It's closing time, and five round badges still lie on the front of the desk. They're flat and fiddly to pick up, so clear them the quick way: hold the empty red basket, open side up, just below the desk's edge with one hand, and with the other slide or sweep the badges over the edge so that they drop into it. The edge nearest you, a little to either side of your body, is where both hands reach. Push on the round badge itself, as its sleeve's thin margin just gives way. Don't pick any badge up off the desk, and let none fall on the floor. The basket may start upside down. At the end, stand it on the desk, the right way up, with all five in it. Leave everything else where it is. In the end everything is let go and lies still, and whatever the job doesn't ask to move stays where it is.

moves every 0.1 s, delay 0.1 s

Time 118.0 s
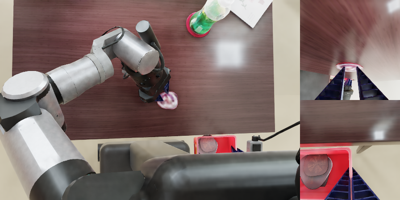C579 R617730225498586552600500504005e621610156 L550719267544585471556499583028e468635254

L512501489
L511501489500502500500e508507496
L507501493e507506496
L507501493
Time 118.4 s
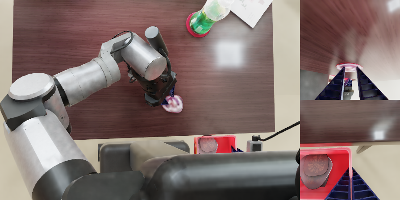C579 R617730225498586552600500504005e621610156 L555719264544585470557499582028e470637253

L509501493
L511501489
L511501489499501501500
L507501493
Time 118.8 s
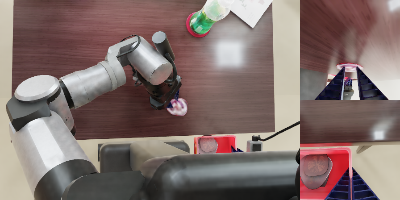C579 R617730225498586552600500504005e621610156 L558719262544585470557499582028e472638253

L507501494
L508502492500501500500
L510502489
L510501490500501501500
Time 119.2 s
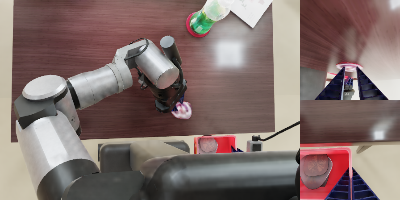C579 R617730225498586552600500504005e621610156 L563719259544585469558500581028e475640253

L507501493
L507501492
L508501492500501500500
L510501489
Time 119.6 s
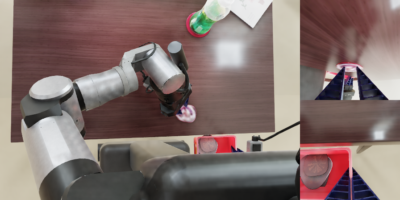C579 R617730225498586552600500504005e621610156 L567719256543585469559500581028e478641253

L510502490500501501500
L507502492
L506501493
L508501493500501500500
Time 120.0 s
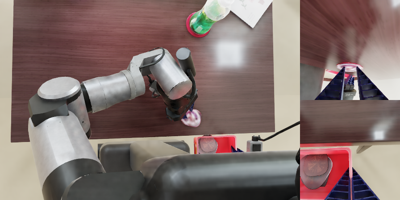C579 R617730225498586552600500504005e621610156 L571719253543585468560500580028e481642253

L510501490
L510502490500502501500
L506502493
L506502493
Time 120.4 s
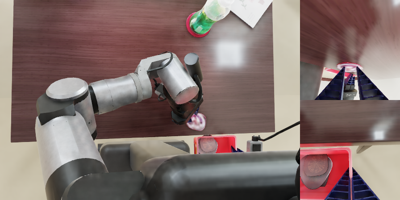C579 R617730225498586552600500504005e621610156 L575719250542585468561500579028e484643252

L507502492
L509502490500502500500
L510501490
L506501493
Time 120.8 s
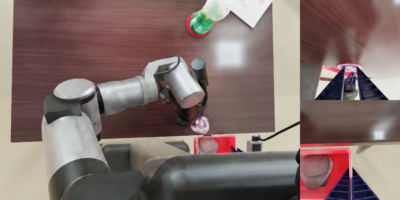C579 R617730225498586552600500504005e621610156 L579719247542585467562500578028e487643252

L506501493
L508502492500501501500
L510502489
L509502490500502501500
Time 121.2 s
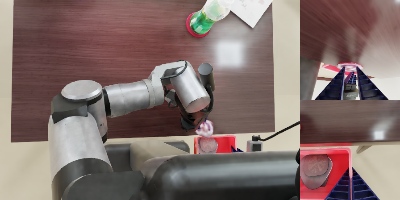C579 R617730225498586552600500504005e621610156 L583719244542585466563500578028e491644252

L505502493
L505502494
L507502493
L508502491
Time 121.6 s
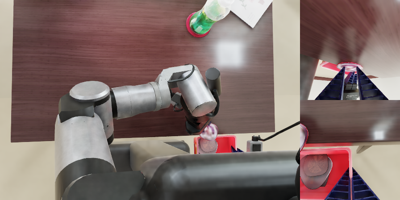C579 R617730225498586552600500504005e621610156 L587719241541585466564500577028e494645251

L507502491e506498504
L506501492e505497505
L505501494
L505501494
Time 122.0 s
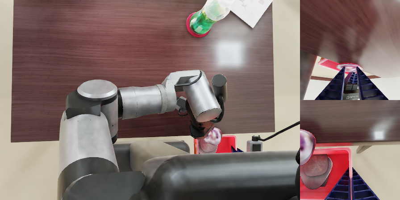C579 R617730225498586552600500504005e621610156 L590719238541585466564500577028e497644252

L505501495
L504501495
L504501495
L503501496e503497505
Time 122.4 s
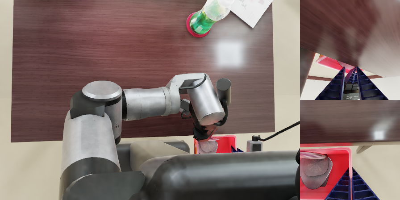C579 R617730225498586552600500504005e621610156 L592719236541585466564500577028e499644252

L503501496e503496506
L501502498
L497494500
L494486503
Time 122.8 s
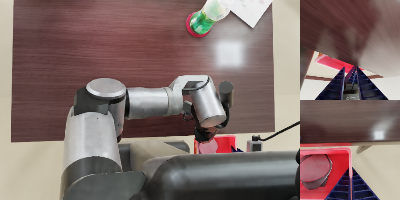C579 R617730225498586552600500504005e621610156 L593718235540585466564500577028e500643253

L495489504
L499496502
hold
hold
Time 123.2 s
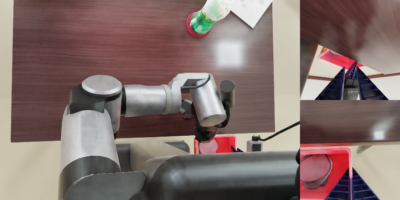C579 R617730225498586552600500504005e621610156 L592715235541585466564500576028e497643255

hold
L494497503
L490494505
L491495505
R500490499 L485490507
R501481499 L477484511
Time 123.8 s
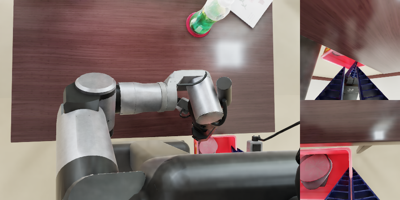C579 R617729225498586552600500504005e621610155 L588713237540585466564501577028e494642256

R502481498 L481487510
R502484499 L490492505501501499500
R501485499 L492495503
R501485499 L491495505
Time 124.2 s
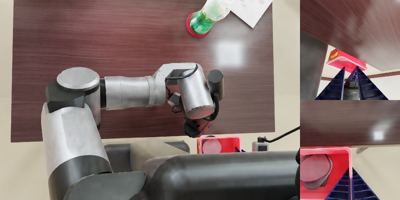C579 R617722224498585552600500504005e622604153 L581709240540585466565500576028e487640257

R501486498 L491495505
R502486498 L491495504
R502489499 L493496503
R501489501 L492497504501501501500
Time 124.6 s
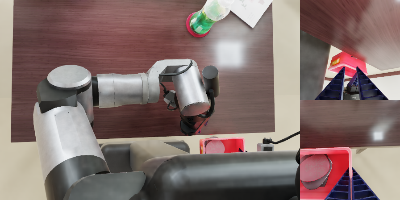C579 R617716224498585552600500504005e623599152 L578707242540585466565500576028e483638258

R501487502 L489497505502502502500
R501486503 L487496506
R501486503 L487496506501501501500
R501487503 L488497506
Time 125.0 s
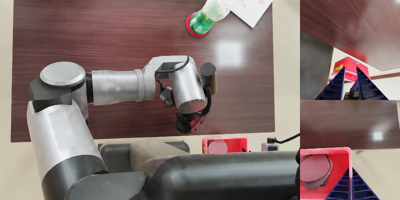C579 R618712225498586552600500504005e623595152 L574706243538586467566500575028e481637259

R501492507 L488498505502501501500
R501497510 L487499506503502502500
R500498514 L487499506503502502500
R500497514 L486499506502502502500
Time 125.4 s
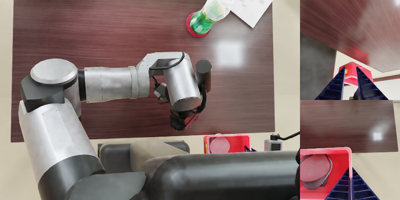C579 R618709228498586551600500504005e624595152 L568705246536588468567499574028e477634260

R500497514 L487500505502502502500
R500499514 L488499505502502502500
R500500515 L487499506502502502500
R500500516 L486499506502502501500
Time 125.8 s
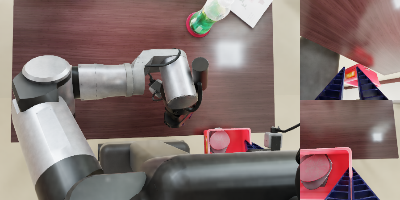C579 R618708232498586551600500504005e626598153 L563705248533589470569499572028e475633261

R500499516 L486499506503502501500
R500499516 L487499505502501502500
R500500516 L488499505502501502500
R500500516 L487499506502502502500
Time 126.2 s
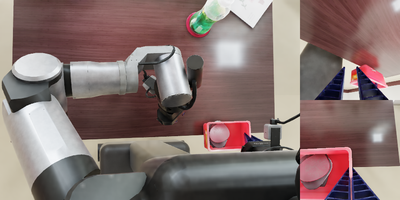C579 R618708238498586551600500504005e627603155 L558704250530591472571499571028e471630262

R500499516 L486499506503502502500
R500499516 L486498506502502502500e492499497
R500500515 L487499505502502502500e493499496
R500500515 L488499505
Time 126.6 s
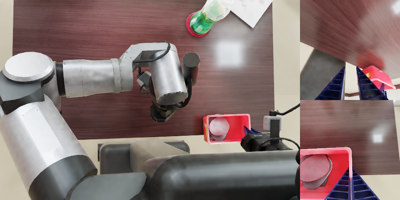C579 R617709244498586551600500504005e629609157 L552704253526593474573499569028e468629261

R500500516 L487499505502501501500
R500499517 L486499506502502502500
R499499516 L486499506503502502500
R499499515 L487499506503502502500
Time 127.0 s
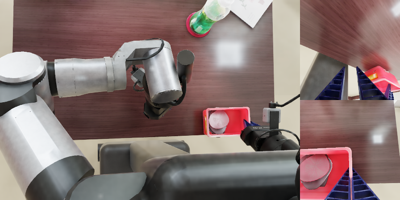C579 R617709250498586551600500504005e631614160 L546703255523594476574499567028e465627261

R500500514 L487499505502502502500
R500500513 L487500505502502502500
R500501512 L486499505502502502500
R500501512 L486499506502502502500
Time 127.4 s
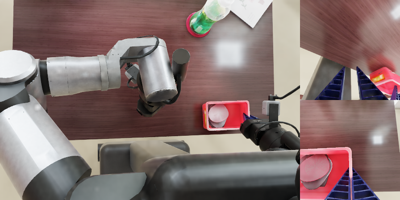C579 R617709255498586552600500504005e632618163 L541703257520595478575499566028e463625261

R500501511 L487499506502501502500
R500501508 L488499505502501502500
R500502504 L488499505502502501500
R501502502 L488499505502502501500
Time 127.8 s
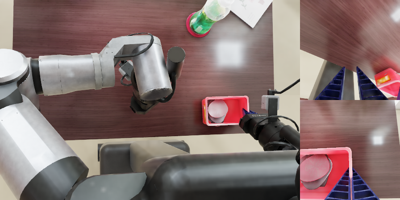C579 R617709259498586552600500504005e632622166 L535703259517597480577500564028e460622261

R500502502 L490499505502501501500
R500501503 L491499504502501501500e496501496
R500501503 L491499504502501501500e496501496
R500501502 L493500502
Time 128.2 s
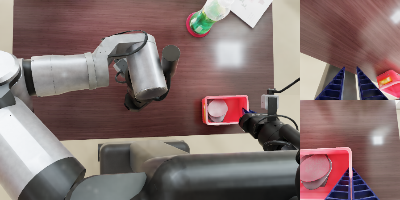C579 R617710259498586552600500504005e632623166 L531702261515597483578499563028e457621260

R500502501 L494500503501501501500
L494500502
R499501501 L494500503501501501500
R499502500 L494500502
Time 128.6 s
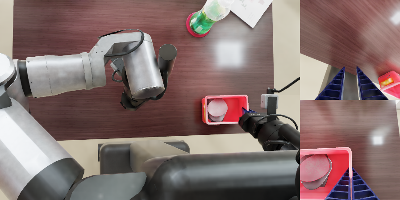C579 R617711259498586552600500504005e632623167 L529702262514598483578499562028e456620259

L495500502501501501500
R500502500 L495500502
L495499502501501501500
L495499502
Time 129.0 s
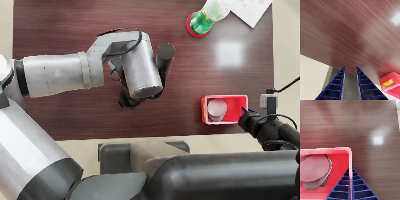C579 R617711260498585552600500504005e632623167 L527702263513598484579500561028e455620259

R500502500 L495500502501501501500
R500502500 L495500502
R500502500 L495500502501501501500
L495500502
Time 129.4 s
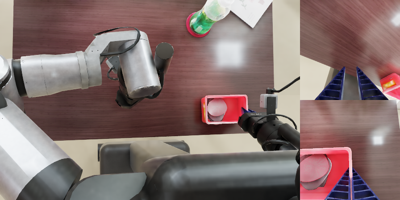C579 R617712260498586552600500504005e632624167 L525702264511598485579500561028e454619259

R500502500 L495500502501501501500
L495500502
L497500501
hold
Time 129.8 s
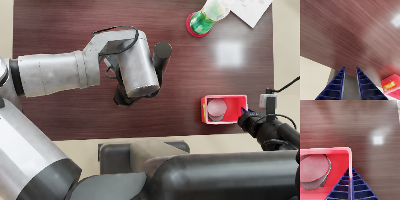C579 R617712260498586552600500504005e632624167 L523702264510598486580500560028e454618259

hold
hold
R500500500500500500523
R500500500500500500523
R500500500500500500515
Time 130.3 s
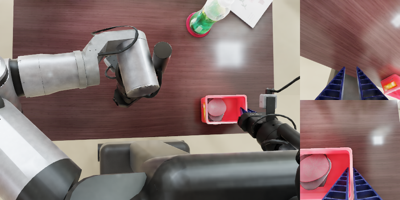C579 R617712260498586552600500504011e632624167 L523702264510598486580500560028e454618259

hold
hold
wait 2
R500495499502501500500
R500489499505501500500
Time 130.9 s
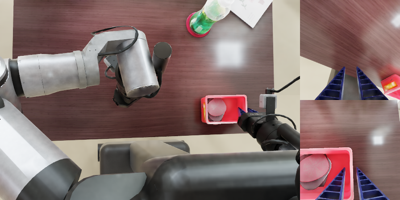C579 R617712260498585552600500504026e631623166 L523702264510598486580500560028e454618259

R500479496510500500500
R501472495514500500500
R501472492513501500500
R502474492512501500500
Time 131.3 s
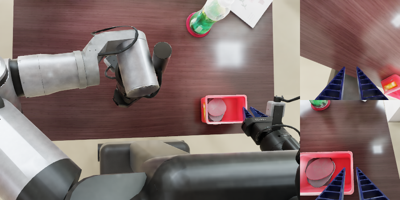C579 R617702259498575566600500504026e627614159 L523702264510598486580500560028e454618259

R502482495509501500500
R502491495505501500500
R501496497
R502500497
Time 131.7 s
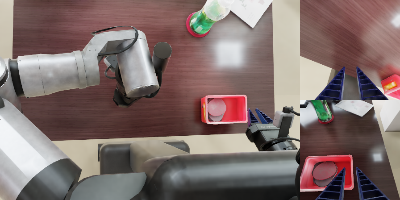C579 R617695258498567575600500503026e623606154 L523702264510598486580500560028e454618259

hold
hold
hold
hold
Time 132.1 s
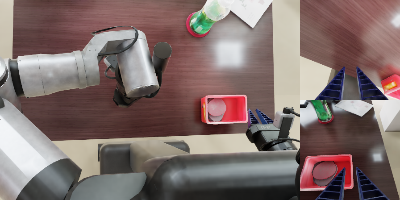C579 R617695258498567575600500503026e622605154 L523702264510598486580500560028e454618259

hold
hold
hold
hold
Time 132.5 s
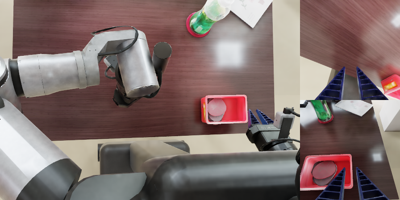C579 R617695258498567574600500503026e622605154 L523702264510598486580500560028e454618259

hold
hold
hold
hold
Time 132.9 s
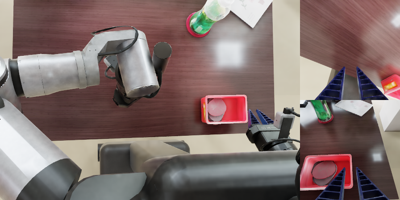C579 R617695258498567574600500503026e622605154 L523702264510598486580500560028e454618259

done
